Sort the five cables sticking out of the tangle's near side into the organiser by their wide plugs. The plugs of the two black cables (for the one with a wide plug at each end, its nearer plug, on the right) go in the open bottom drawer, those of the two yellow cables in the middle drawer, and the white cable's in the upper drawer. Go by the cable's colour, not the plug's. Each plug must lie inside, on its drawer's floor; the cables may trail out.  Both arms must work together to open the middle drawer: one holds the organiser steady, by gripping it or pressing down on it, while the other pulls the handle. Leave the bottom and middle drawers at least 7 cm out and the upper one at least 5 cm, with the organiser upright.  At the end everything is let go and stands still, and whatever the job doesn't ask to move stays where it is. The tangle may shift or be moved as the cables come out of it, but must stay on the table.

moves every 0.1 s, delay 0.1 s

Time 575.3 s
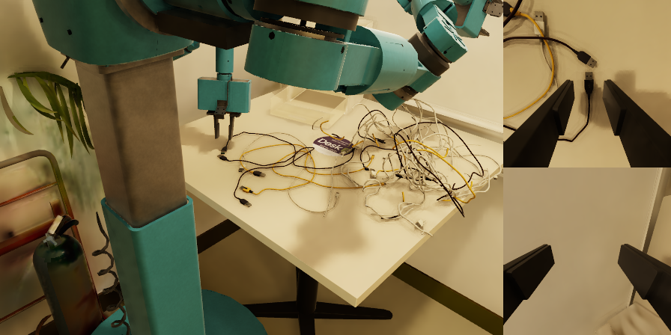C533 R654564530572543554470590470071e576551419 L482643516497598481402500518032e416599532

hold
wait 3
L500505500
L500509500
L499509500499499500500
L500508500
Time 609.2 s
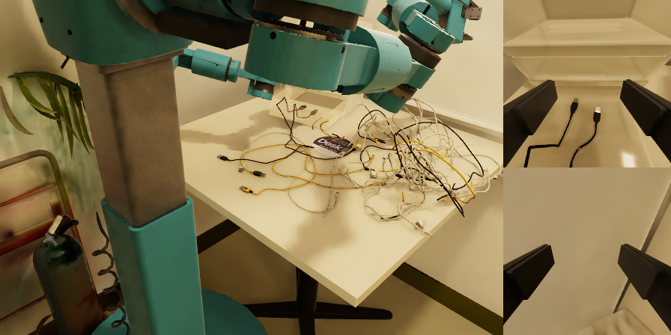C533 R645570538575537555489589456071e571550423 L549627580546546576585501448071e439588527

R477515518490494487500e485500511
R476514519490493486500e485501510
R476514519490492485500e485502509
R475513518490492484500e484503509
R474512518490491484500e483503509
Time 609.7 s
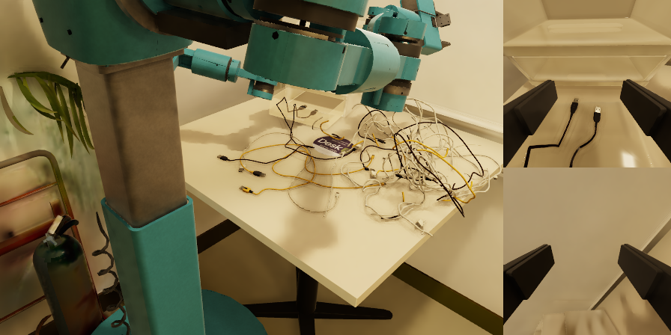C533 R632577548576527560519578440071e563551428 L549627580546546576585501448071e439588527

R474510518490491484500e483504509
R474509517491491483500e481504509
R472507518491491483500e481505508
R473506518491491483500e480504509
R472502518492490483500e481506507
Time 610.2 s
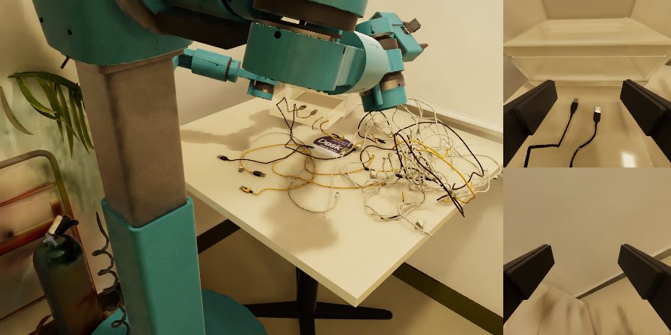C533 R617583558571515569551555434071e553553433 L549627580546546576585501448071e439588527

R471501517492491483500e483507505
R470502516493492485500e482506506
R470498517494491485500e485506504
R471499515494491486500e486506503
R472498514494492486500e488506502
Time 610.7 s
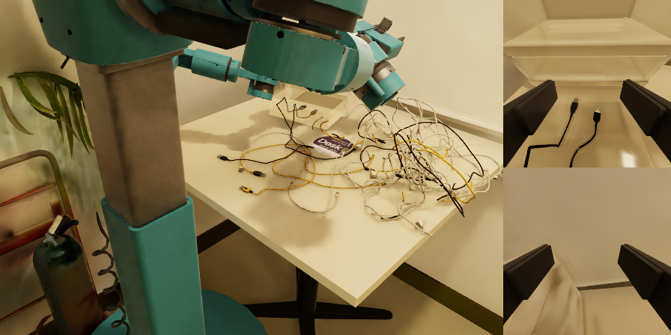C533 R602583567561505579575528440071e544556436 L549627580546546576585501448071e439588527

R473499513495493488500e487506503
R473498512496493489500e488505502
R476498510497494490500e490506501
R480498508498495492500e492504501
R483498507498496493500e494504500
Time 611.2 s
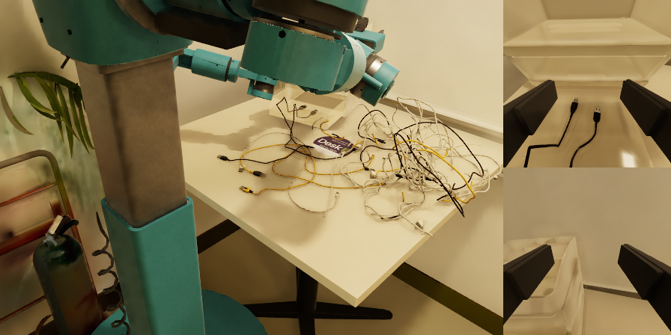C533 R588583573551500586586506449071e538559436 L549627580546546576585501448071e439588527

R488499504498497495500e496503500
R493499503499498497500e498502500
Re499501501
hold
hold
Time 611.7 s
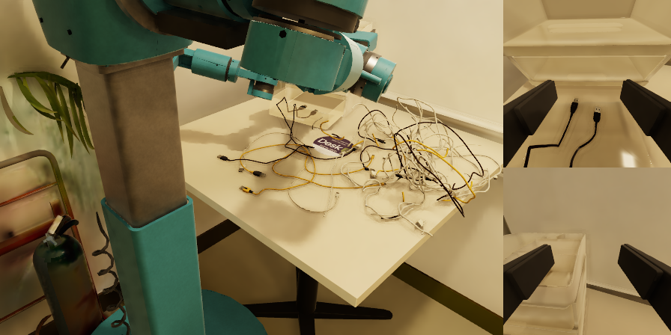C533 R583583575548499588588499452071e536560437 L549627580546546576585501448071e439588527

hold
hold
R502507502496499502500e502499500
R506523505487496506500e509493501
R508532505482495509500e514488502
R508523501487497508500e511490502
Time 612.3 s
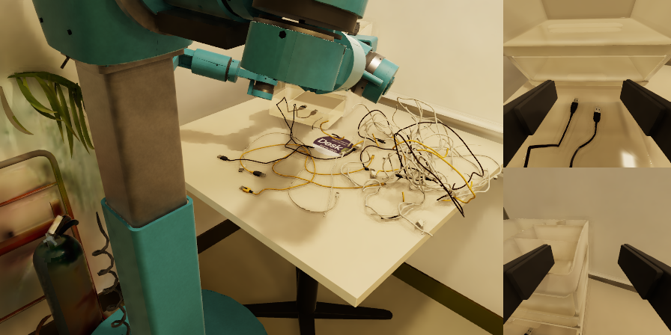C533 R584590577543514589590500456071e538559437 L549627580546546576585501448071e439588527

R504504500495498501500e504497500
hold
R500503499
R500503500
R500503500
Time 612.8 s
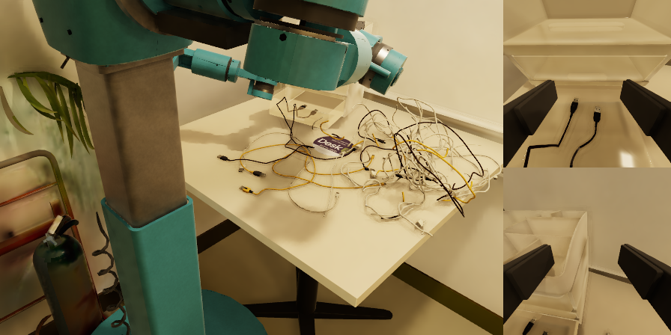C533 R586591577541521589591501458071e541556438 L549627580546546576585501448071e439588527

R500502499e498504499
R500502499e497506498
R500503499
R499503499
R500503499
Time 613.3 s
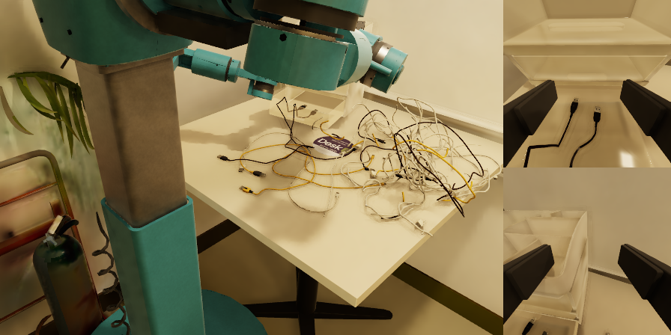C533 R586591577541521589591501458071e541556438 L549627580546546576585501448071e439588527

R500503500
R499503500
R500502499
R500502499
R500503499
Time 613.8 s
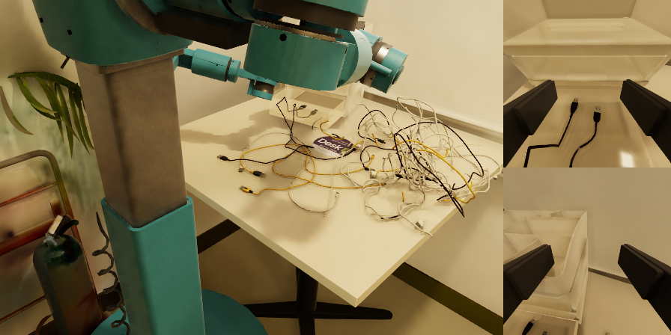C533 R586591577541521589591501458071e541556438 L549627580546546576585501448071e439588527

R500503500
R500502500
R499502499
R500503499
R500503499
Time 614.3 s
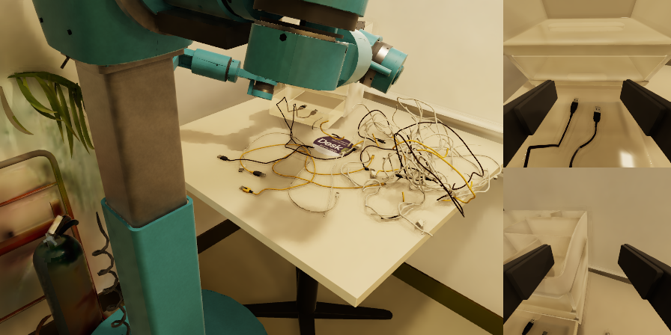C533 R586591577541521589591501458071e540556438 L549627580546546576585501448071e439588527

R500502499
R499503499
R499503500
R500503500
R500502499
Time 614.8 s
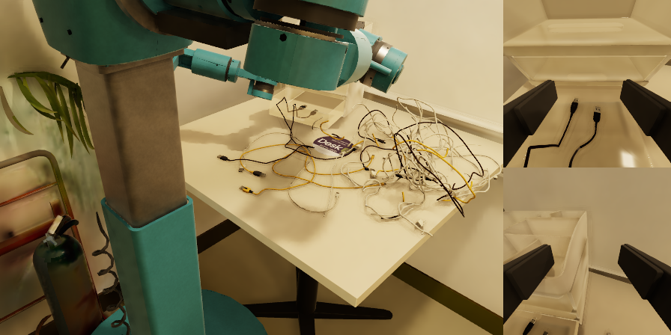C533 R586591577541521589591501458071e540556438 L549627580546546576585501448071e439588527

R500503499
R500503499
hold
R499503500
R499503500
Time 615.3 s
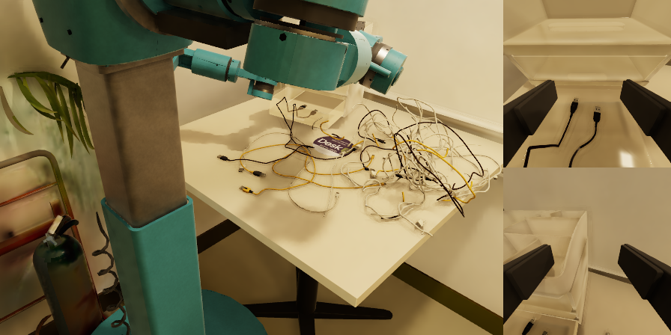C533 R586591577541521589591501458071e540556437 L549627580546546576585501448071e439587527

R500502499 L502504505
R500502499 L504507509
R500503499 L504507510
R500503500 L505506511
R500502500 L503504508
